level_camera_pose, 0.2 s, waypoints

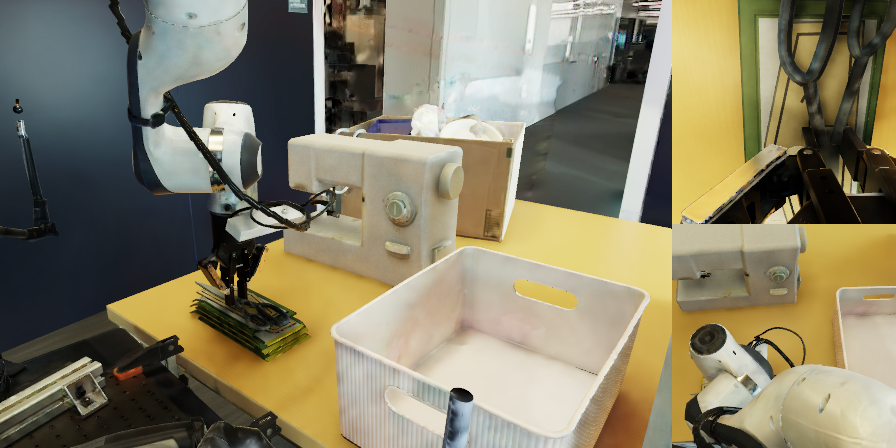R -183 434 827, -2 100 -2, -67 -3 -74, 24. Camera 493, 0 33 94, 100 0 0
R454608457498600498433497426024

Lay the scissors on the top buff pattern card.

R455608459500600500432500427000
